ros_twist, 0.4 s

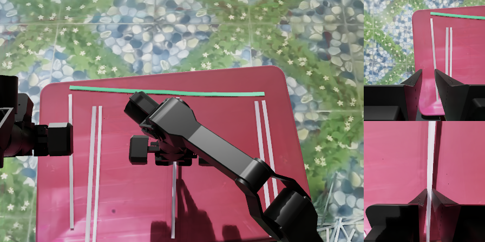R 314 23 34, -2 -1 -100, -5 -100 2, 5. L 323 305 162, 30 1 -95, 1 -100 0, 20. Camera 39 14 957, 38 -1 -93, -3 -100 0

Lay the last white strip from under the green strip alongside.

right_twist: {linear: {x: -0.005, y: -0.236, z: 0.009}, angular: {x: -0.04, y: 0.03, z: 0.07}}
right_gripper: {position: 0.002}
left_twist: {linear: {x: 0.000, y: 0.000, z: 0.000}, angular: {x: 0.00, y: 0.00, z: 0.00}}
left_gripper: {position: 0.021}
